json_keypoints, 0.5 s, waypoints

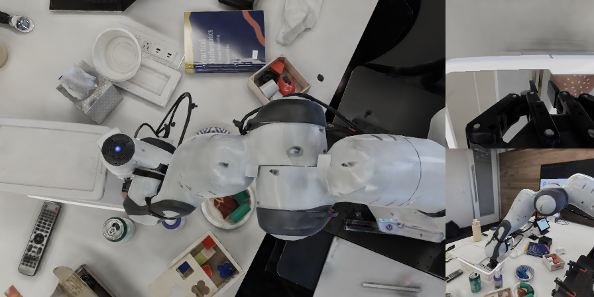R 652 181 35, 8 2 -100, -24 97 0, 22. Camera 355 257 1264, 7 -19 -98, -93 -38 0
{"arm": {"points": [642.3, 178.4, 154.1, 657.4, 161.2, 34.4, 647.2, 201.5, 34.6]}}

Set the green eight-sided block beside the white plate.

{"arm": {"points": [641.6, 179.4, 169.0, 656.7, 161.8, 49.3, 646.3, 202.9, 49.5]}}
